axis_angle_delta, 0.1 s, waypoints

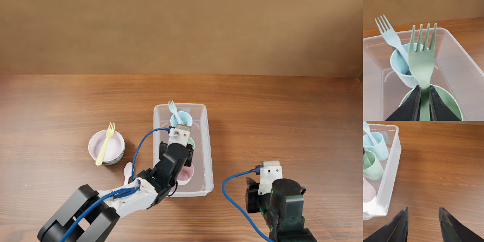R 254 -231 189, 76 5 -64, 7 -100 0, 38. L 416 -34 112, 86 -26 -44, -26 -96 5, 11. Camera 37 -8 933, 48 -2 -88, -1 -100 2

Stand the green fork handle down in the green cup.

right position: 0.0 0.0 0.0; rotation: -0.26 0.96 -0.12 0.4; gripper: 3.8
left rotation: -0.62 -0.21 0.76 0.3; gripper: 3.4
